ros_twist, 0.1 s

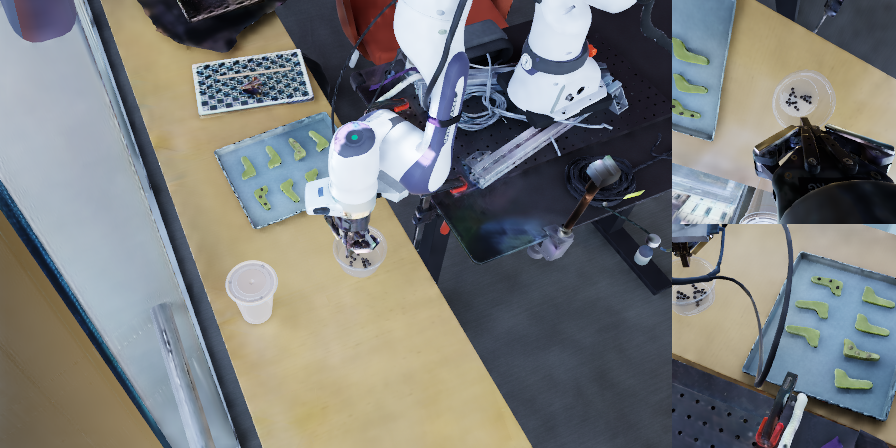R 534 177 76, -1 0 -100, -43 90 1, 0. Camera 849 869 1241, -22 -54 -82, -93 38 0

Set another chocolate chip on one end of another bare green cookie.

twist: {linear: {x: -0.008, y: -0.006, z: -0.009}, angular: {x: 0.03, y: -0.12, z: -0.13}}
gripper: {position: 0.015}
